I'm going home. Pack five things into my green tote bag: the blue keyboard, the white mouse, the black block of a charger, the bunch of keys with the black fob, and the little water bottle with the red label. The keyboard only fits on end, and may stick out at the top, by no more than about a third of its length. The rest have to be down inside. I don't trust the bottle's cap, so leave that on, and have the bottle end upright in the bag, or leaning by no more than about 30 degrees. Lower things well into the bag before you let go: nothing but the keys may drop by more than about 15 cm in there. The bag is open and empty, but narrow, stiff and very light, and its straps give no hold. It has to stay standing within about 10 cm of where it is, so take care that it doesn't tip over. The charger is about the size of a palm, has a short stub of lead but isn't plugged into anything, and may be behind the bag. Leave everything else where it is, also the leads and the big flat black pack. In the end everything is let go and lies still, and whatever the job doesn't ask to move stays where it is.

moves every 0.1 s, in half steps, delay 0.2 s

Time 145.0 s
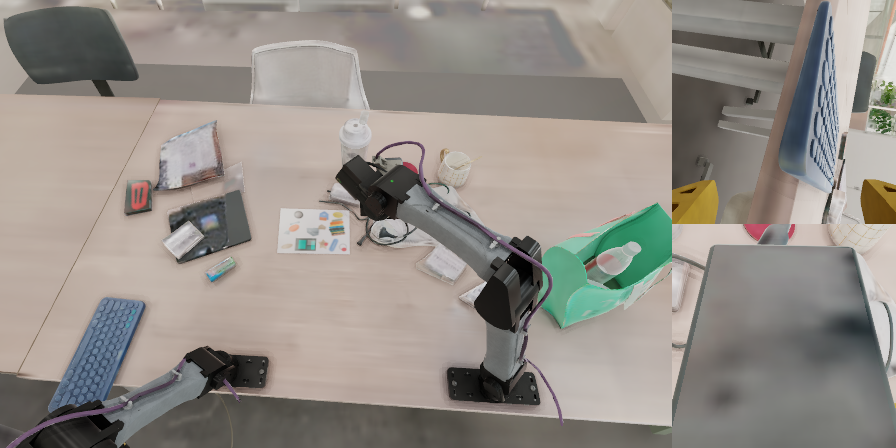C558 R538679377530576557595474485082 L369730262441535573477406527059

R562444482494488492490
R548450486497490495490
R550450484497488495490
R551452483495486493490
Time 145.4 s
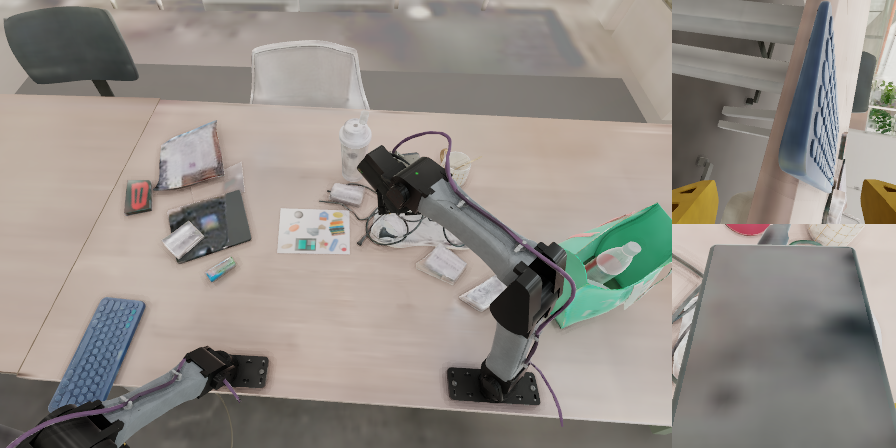C558 R549674375531578554595471489082 L369730262441535573477406527059

R564452483494486492490
R547458487498490493490
R547456484498488493490
R548458480497486495490
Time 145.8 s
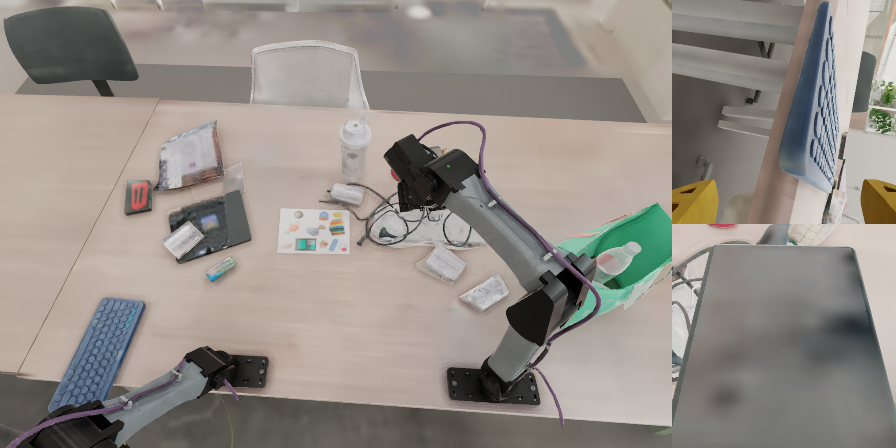C558 R559668373531580551595468493082 L369730262441535573477406527059

R562454479495486493490
R548458483498488496490
R545458480500488494490
R545460480497486495490
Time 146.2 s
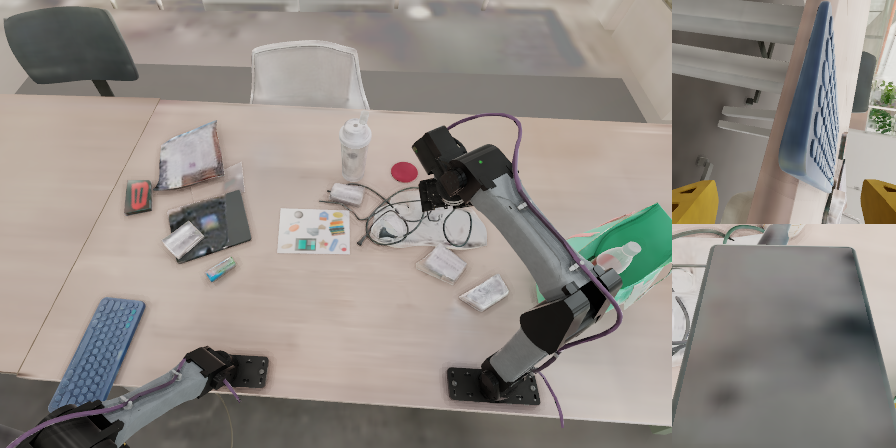C558 R570663370531581549594466496082 L369730262441535573477406527059

R558458481495486493490
R544462485498488496490
R543458483501486496490
R544452482501484496490
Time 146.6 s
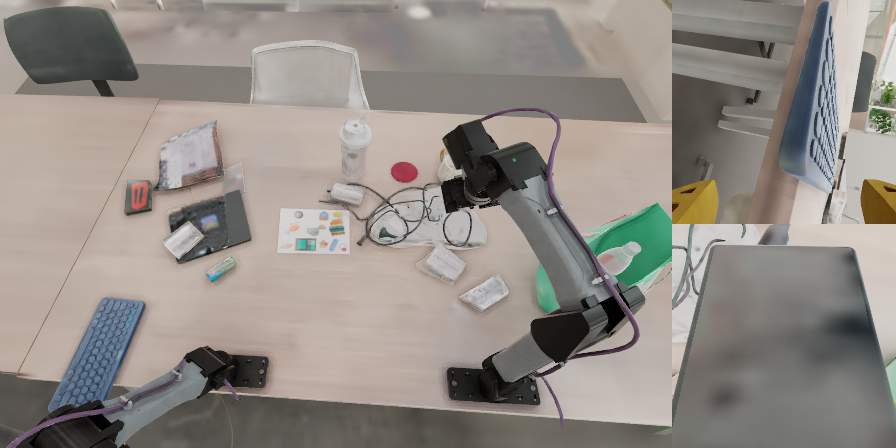C558 R581660366533583544593463501082 L369730262441535573477406527059

R559448479501484496490
R541452485504486495490
R537450484505484497490
R538446482505484497490
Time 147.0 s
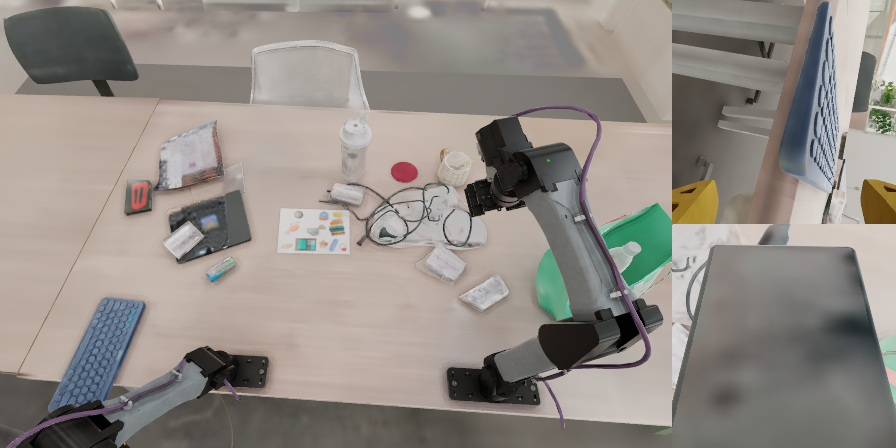C558 R592657361534585541592461506082 L369730262441535573477406527059

R555444478505484497490
R541448485508488496490
R537448481508484494490
R538448480506482492490
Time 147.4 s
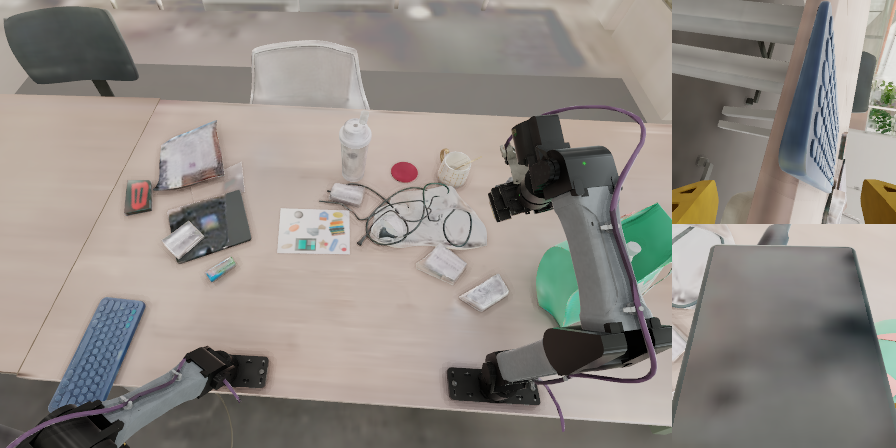C558 R601654356534586539591460508082 L369730262441535573477406527059

R555446475506484492490
R540450484508486494490
R535450483509484492490
R537452481508482491490
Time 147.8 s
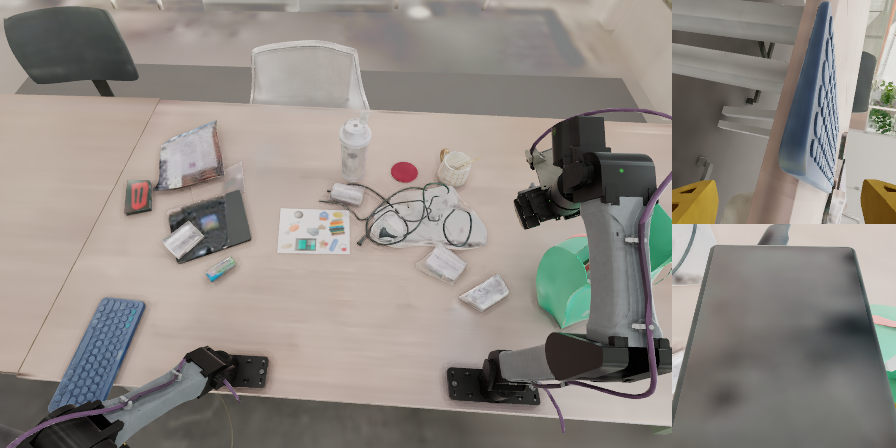C558 R611650350536586536590458511082 L369730262441535573477406527059

R552450473506484490490
R537452484508486491490
R533452483509484489490
R538454480507482488490
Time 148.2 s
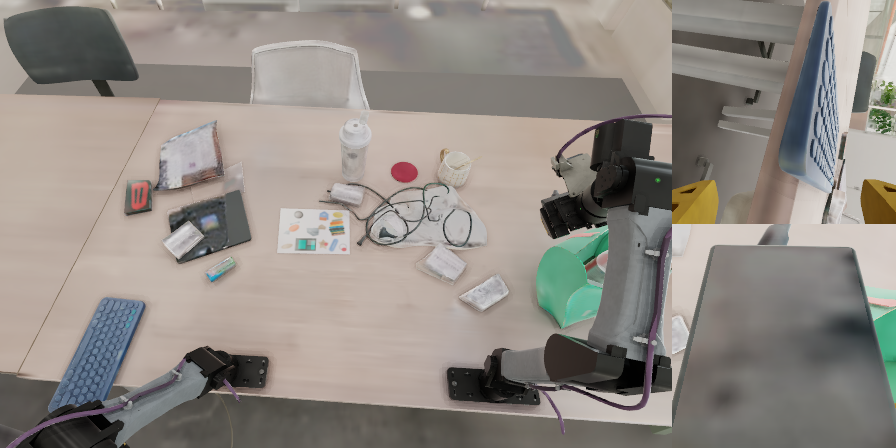C558 R620647344538586534588455513082 L369730262441535573477406527059

R553452468506484487490
R538454482509484486490
R534454484508482484490
R537458481506482484490
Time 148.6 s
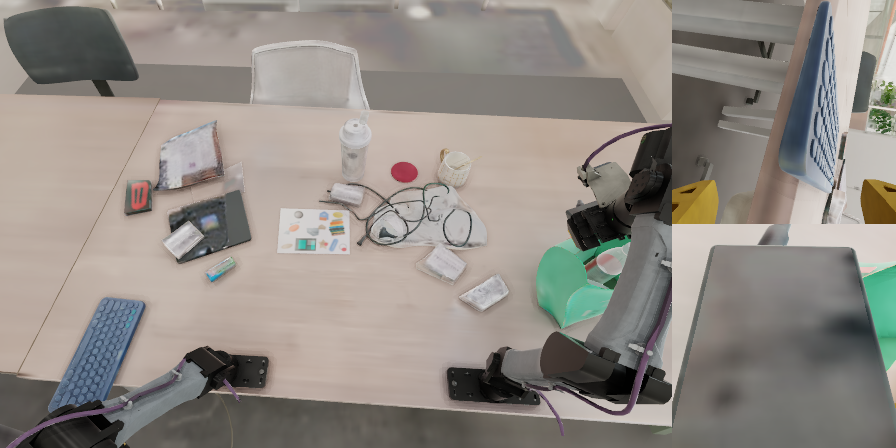C558 R629645336541586531587453515082 L369730262441535573477406527059

R547456475507484482490
R540458484507484482490
R531458494508482484490
R526460501510482482490
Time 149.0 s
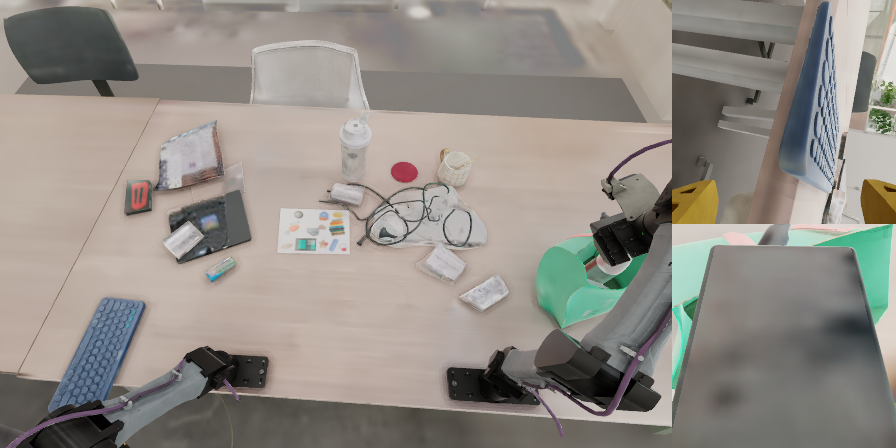C558 R637644327544586527585450519082 L369730262441535573477406527059

R527460502511484483490
R526460506511486483490
R524462512511486483490
R521462518514486483490
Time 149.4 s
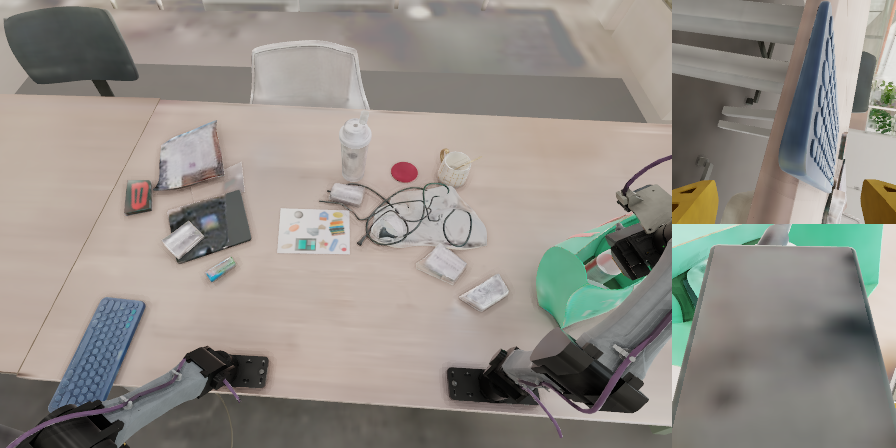C558 R640643323545585526583449522082 L369730262441535573477406527059

R522462521514488483490
R520460522516488484490
R522460524516488484490
R525460523517490483490
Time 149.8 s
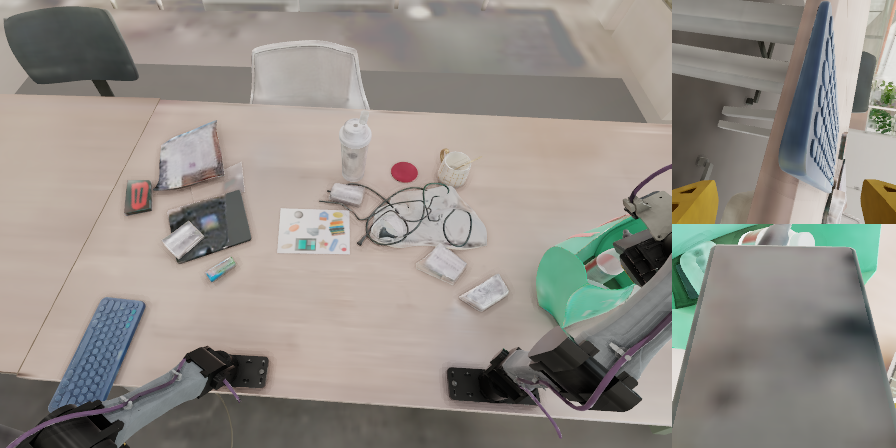C558 R642643320546585525582449525082 L369730262441535573477406527059

R522460526517490483490
R518460531517490483490
R516460534518490484490
R515460536518490484490
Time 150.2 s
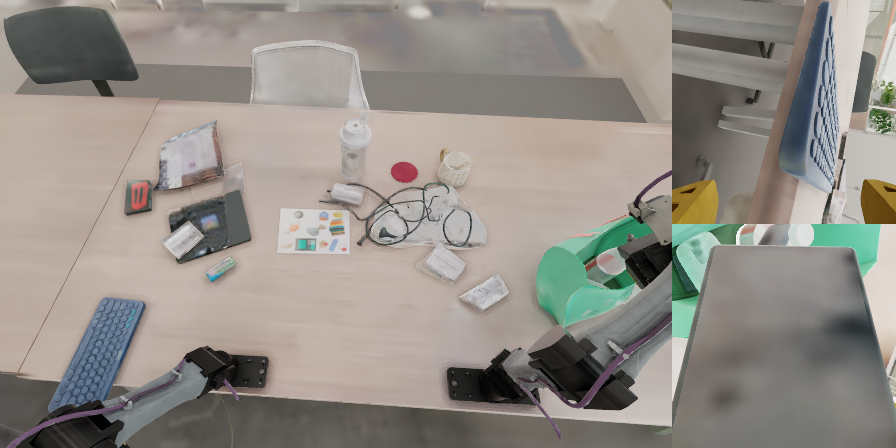C558 R643643318546586524582449526082 L369730262441535573477406527059

R515460536518492484490
R515460536518492484490
R514462533518492484490
R514468527514494486490
